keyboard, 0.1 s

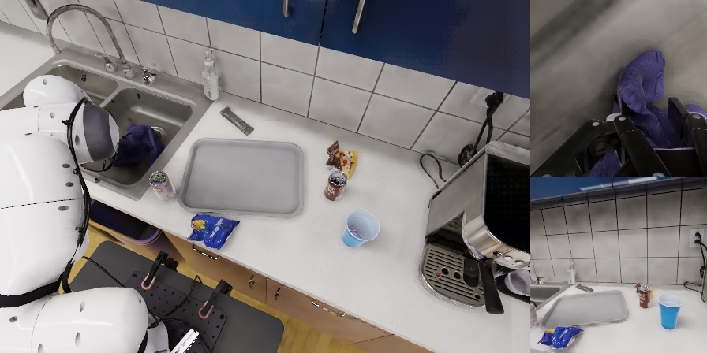R -589 935 698, -2 99 17, -52 -16 84, 39. Camera 1003, 0 84 54, 100 0 0

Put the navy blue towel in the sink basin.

> x39
